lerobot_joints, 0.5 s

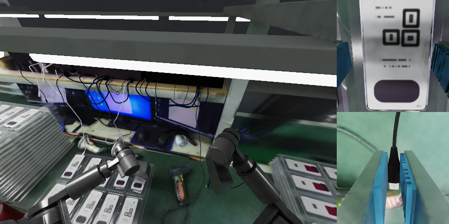R joints 140 -104 52 79 25 -125 -41, 337 -182 139, 0 0 -100, -100 -3 0, 9. L joints -117 -96 145 -78 -10 90 -45, 427 155 40, 20 -4 -98, -19 -98 0, 62. Torso joints 166. Base. Camera 57 0 741, 80 0 -60, 0 -100 0
{"right_j1.pos": 140.2, "right_j2.pos": -104.5, "right_j3.pos": 52.1, "right_j4.pos": 79.1, "right_j5.pos": 25.3, "right_j6.pos": -125.1, "right_j7.pos": -41.2, "right_grip.pos": 13, "left_j1.pos": -116.5, "left_j2.pos": -96.4, "left_j3.pos": 145.1, "left_j4.pos": -78.3, "left_j5.pos": -9.8, "left_j6.pos": 90.4, "left_j7.pos": -44.7, "left_grip.pos": 84, "t1.pos": 166.1, "forward.pos": 0.0, "left.pos": 0.0, "turn_left.pos": 0.0}

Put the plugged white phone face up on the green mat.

{"right_j1.pos": 140.2, "right_j2.pos": -104.5, "right_j3.pos": 52.1, "right_j4.pos": 79.1, "right_j5.pos": 25.3, "right_j6.pos": -125.1, "right_j7.pos": -41.2, "right_grip.pos": 0, "left_j1.pos": -116.4, "left_j2.pos": -96.5, "left_j3.pos": 145.1, "left_j4.pos": -77.4, "left_j5.pos": -9.8, "left_j6.pos": 89.4, "left_j7.pos": -44.7, "left_grip.pos": 84, "t1.pos": 166.1, "forward.pos": 0.2, "left.pos": 0.1, "turn_left.pos": 0.0}
